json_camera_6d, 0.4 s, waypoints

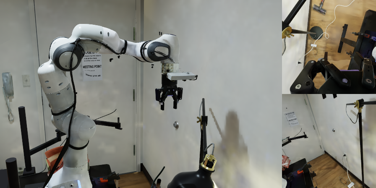R 135 69 1338, -1 99 13, -89 5 -46, 68. Camera 850, 0 -96 -26
{"arm": {"position": [0.135, 0.069, 1.338], "rotation": [0.458, 0.124, -0.880, -0.889, 0.049, -0.456], "gripper": 0.068}}

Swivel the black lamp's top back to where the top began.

{"arm": {"position": [0.260, 0.083, 1.255], "rotation": [-0.087, 0.239, -0.967, -0.996, -0.036, 0.081], "gripper": 0.062}}
